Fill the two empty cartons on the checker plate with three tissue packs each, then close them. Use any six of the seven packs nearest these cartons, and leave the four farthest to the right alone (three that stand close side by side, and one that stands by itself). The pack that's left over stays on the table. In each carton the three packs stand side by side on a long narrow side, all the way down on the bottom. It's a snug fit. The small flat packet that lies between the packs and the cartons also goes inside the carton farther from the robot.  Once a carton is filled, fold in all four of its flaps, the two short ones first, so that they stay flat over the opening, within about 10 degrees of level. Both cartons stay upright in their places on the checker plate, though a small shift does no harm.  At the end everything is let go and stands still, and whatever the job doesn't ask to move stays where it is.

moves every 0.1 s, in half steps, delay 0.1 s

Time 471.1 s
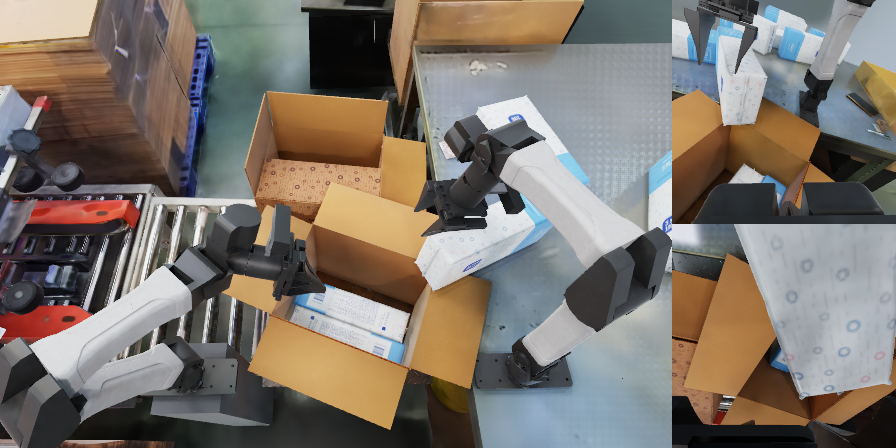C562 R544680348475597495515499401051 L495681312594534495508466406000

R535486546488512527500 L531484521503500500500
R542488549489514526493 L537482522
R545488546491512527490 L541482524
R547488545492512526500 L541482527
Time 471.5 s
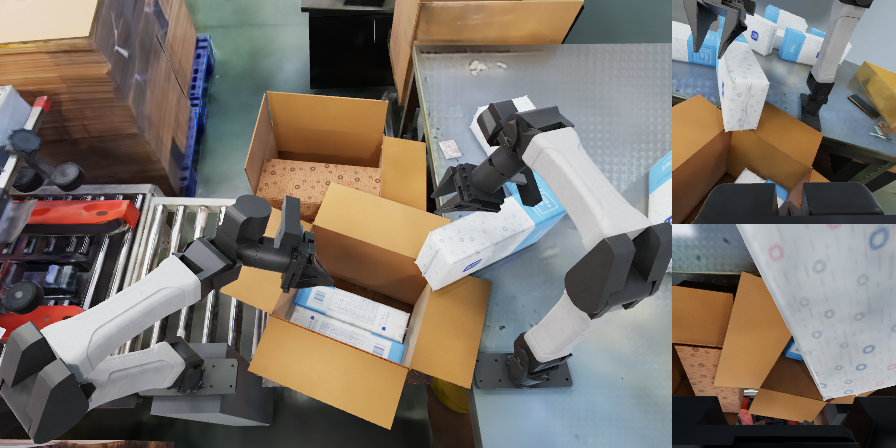C562 R553677357464593495504497400035 L499680314594535494507466406000

R551490544493514528493 L545484529503496500500
R555492543496514528491 L547482529
R554492542496514528500 L547482529504496499500
R559492541498514527494 L549486531503496498500
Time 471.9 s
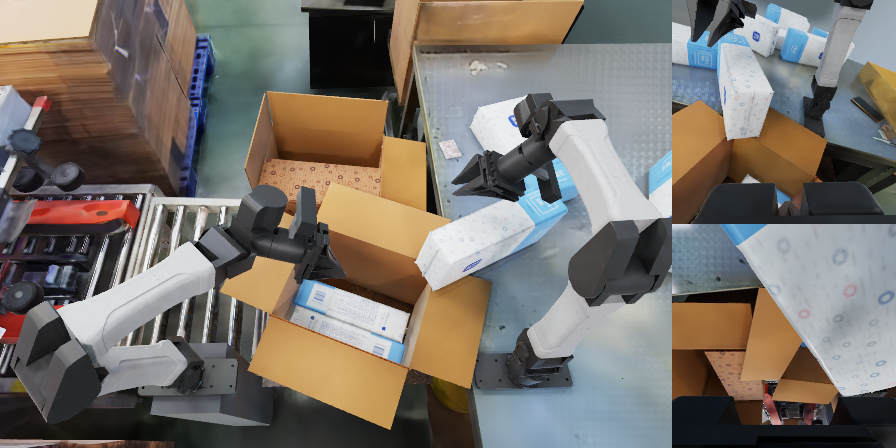C562 R564674365453588499492495400027 L505678318593536494508466406000

R560492540501514527491 L550488530503496498500
R561494537502514526500 L551488527503496498500
R565496533502514526494 L553488527505496496500
R569498531502516526492 L553488527505496496500
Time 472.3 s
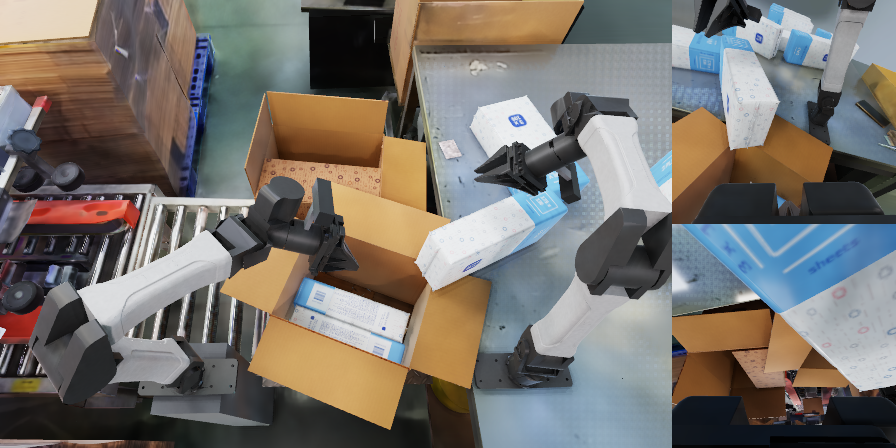C562 R576672372444582506481494402016 L511677321593537495508466406000

R567498529502516526500 L552490529505496496500
R571502527503516528496 L553494527505496496500
R574502524505516526495 L556496528
R573504520505516526500 L557496525
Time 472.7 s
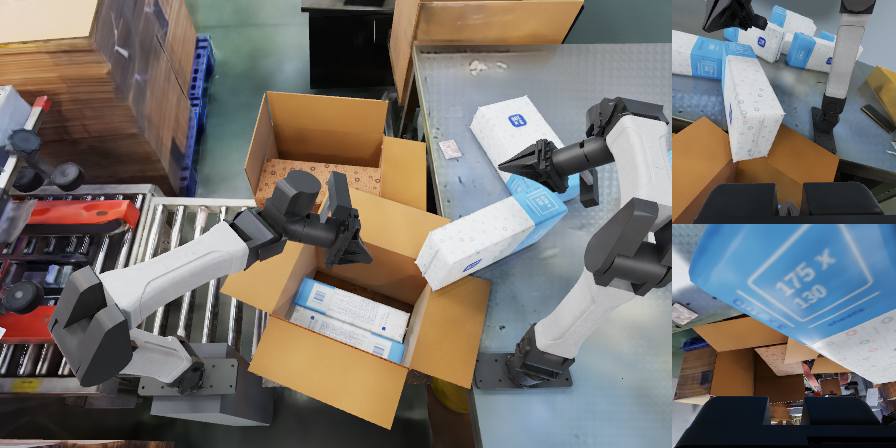C562 R591671377435575516468493405001 L519677325593537496509467406000

R575508516505518526500 L559498525
R575512513503520528496 L559498525
R571514511503518528500 L558500524
R573522507502520529500 L560504522
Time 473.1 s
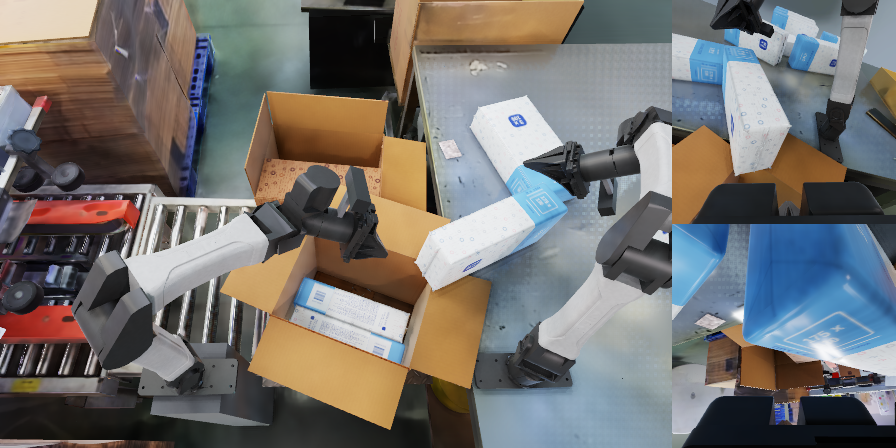C562 R603672378431568525458491410000 L526677328593537496509467406000

R574528502500520530500 L561506521
R566526500502518529500 L557506519
R565534493500520530500 L557512519
R566540490500522533500 L559514518503496498500
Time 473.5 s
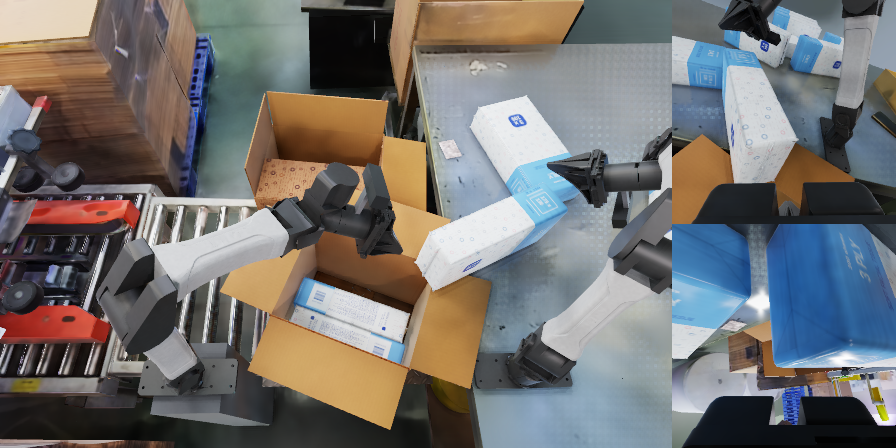C562 R617674379428560535448487415000 L533679330593537496509468406000

R557542489497520530500 L556514518503496498500
R555554486497520530500 L558524517502496496500
R545558483499518528500 L558530517504496495500
R538558484501516527500 L556534518504496495500
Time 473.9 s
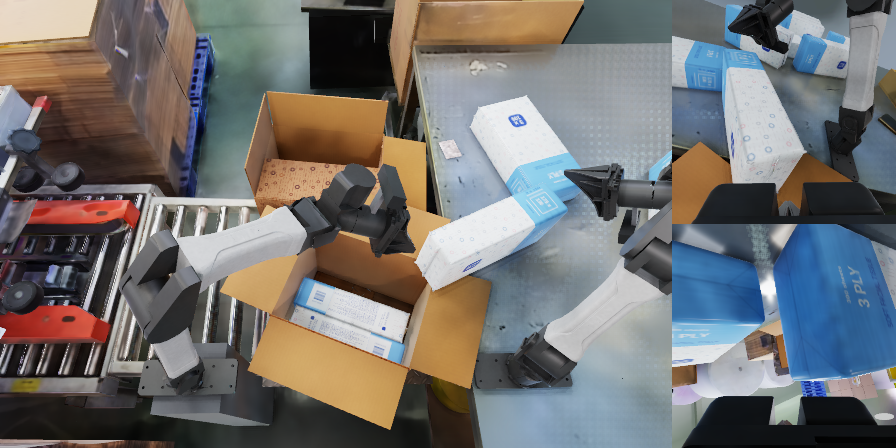C562 R628679376425550544440477423000 L541683333593538497510468406000

R528548491503512520500 L545524513
R509546498506506511500 L534520512504498495500
R491544502505500504500 L526514511502498493500
R487546502506498501500 L523516510502498493500
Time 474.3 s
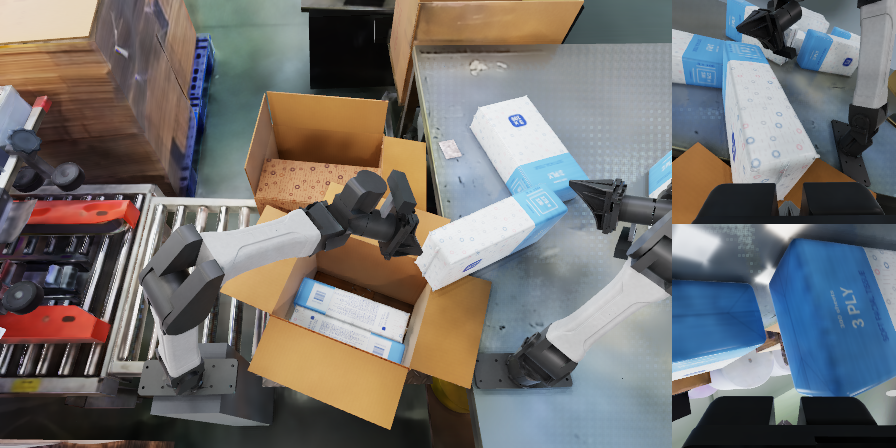C562 R631684374424545547438471427000 L544688333592538497510468406000

R488542504506498498500 L520522510
R486538505506498498500 L518526507
R485536504506496498500 L514528505
R484532505506496498500 L512532503
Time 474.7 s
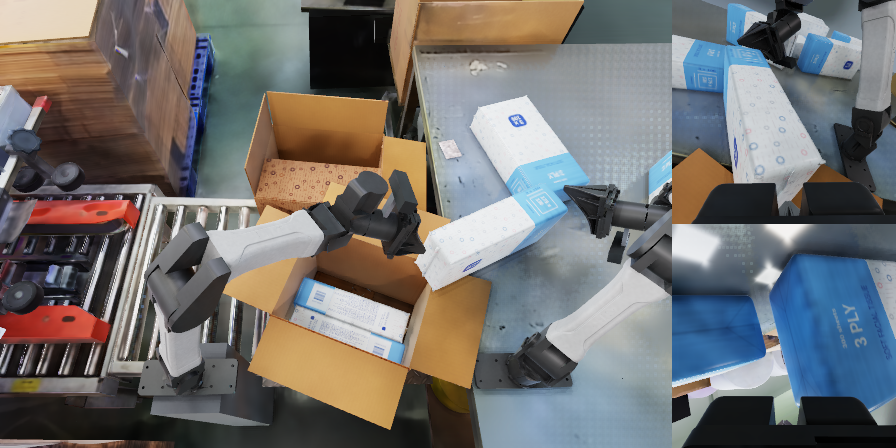C562 R630688373424545547438472426000 L546689335593536498510469405000

R484532505505496496500 L510534503
R484532505 L508538501
R487526502 L506536498
R490520503 L503534498
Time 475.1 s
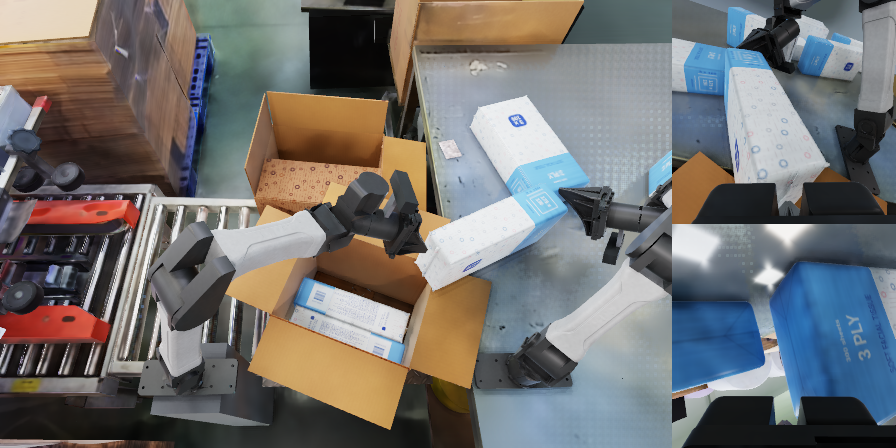C562 R628690373424545546439473425000 L547689335594535498509470405000

R492516503 L503534498
R492516503 L502534496
R491516502 L502534496
R491516502 L502534496
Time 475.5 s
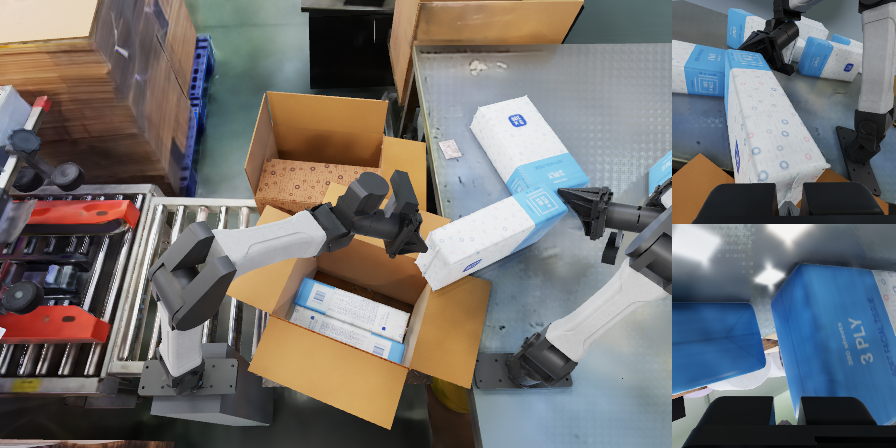C562 R628691374424546546439474425000 L548689336594534498509470405000

R494512502 L500532497
R497506502 L500520497
L502506496
L503494498
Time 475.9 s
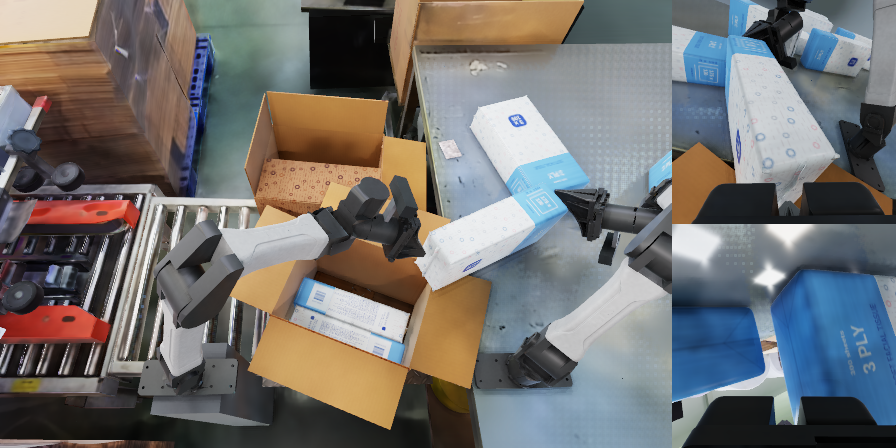C562 R627692374424546546439475425000 L547694335593537498511468406000

L502494499
L500496500
hold
hold
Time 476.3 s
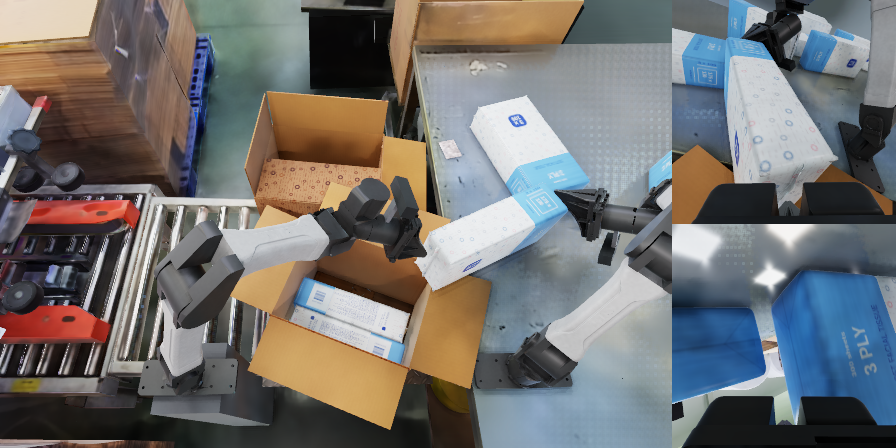C562 R627693374424545546439475425000 L548694335593536498510469406000

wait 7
R494506499495502504500 L502488503493498498500
R492510499492504506500 L505478504486498495500
R481508494494502505500 L514478509488498494500
R477502493 L527480512492500493500
R476496491500498497500 L533470520500500490500
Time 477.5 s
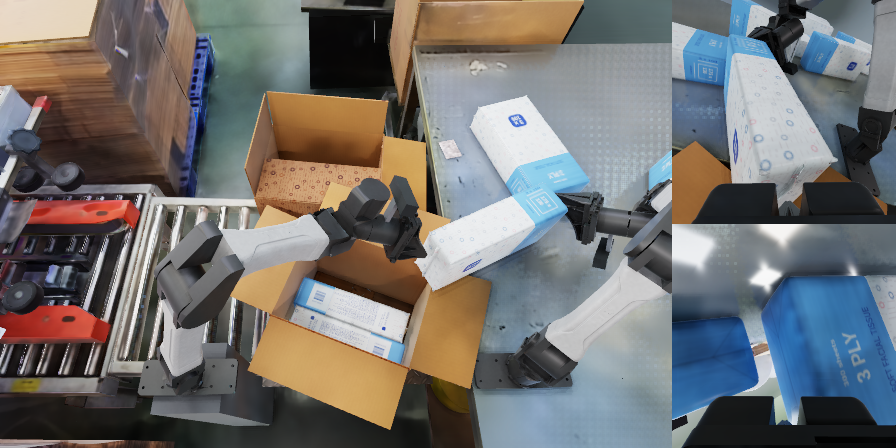C562 R625695373422544545440468427000 L548693335593536498512464407000

R478488491501496494500 L533464527506498488500
R476488488498492494500 L529460531512496486500
R470488483495490496500 L528454534515494484500
R466488475490488497500 L532446536517494480500
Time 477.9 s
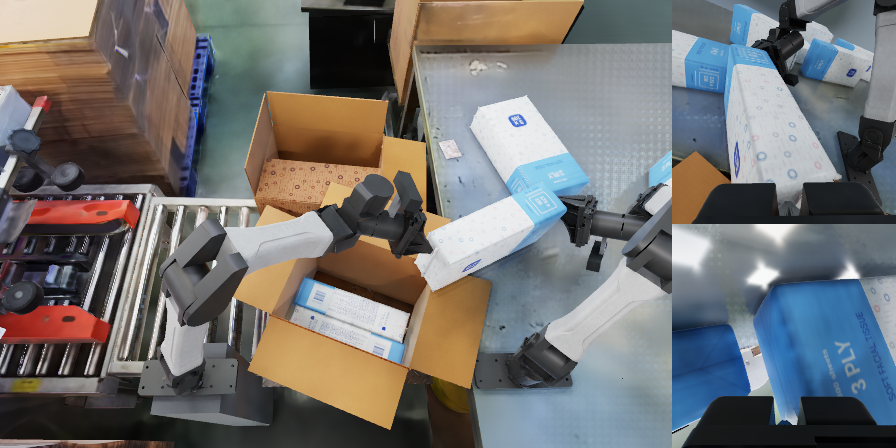C562 R623696372422543544440466427000 L551692336594534499512464407000

R460488467489486498500 L538432537521496474500
R465478461489488498500 L543420527521498471500
R471470455490490500500 L549408518523502467500
R476464448490492500500 L552402513523504465500
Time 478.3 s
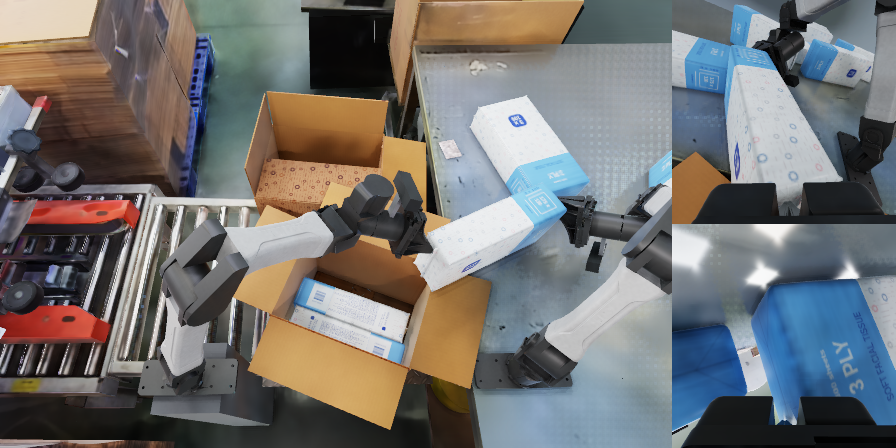C562 R623696371422543545440466428000 L551692336594533499512464407000

R479460443488492501500 L556396505524506462500
R479454443491494502500 L558388501525508461500
R477448447495494504500 L557380499525508461500
R475440454501494502500 L552376506527508459500
